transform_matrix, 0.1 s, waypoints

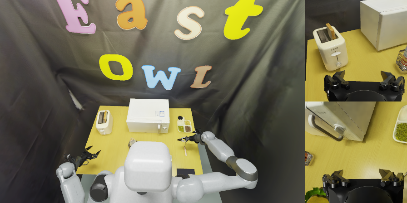R 435 -317 159, 24 57 -79, 34 -81 -47, 89. L 297 451 231, 76 -31 -58, -39 -92 -2, 89. Camera -72 -51 1382, 62 2 -78, 3 -100 0
right matrix: 0.906 0.344 0.245 0.435 0.155 -0.810 0.565 -0.317 0.393 -0.474 -0.788 0.159; gripper: 0.089
left matrix: 0.528 -0.387 0.756 0.297 -0.235 -0.922 -0.308 0.451 0.816 -0.015 -0.577 0.231; gripper: 0.089

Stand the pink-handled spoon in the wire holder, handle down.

right matrix: 0.961 0.245 0.130 0.429 0.163 -0.878 0.450 -0.331 0.224 -0.411 -0.884 0.120
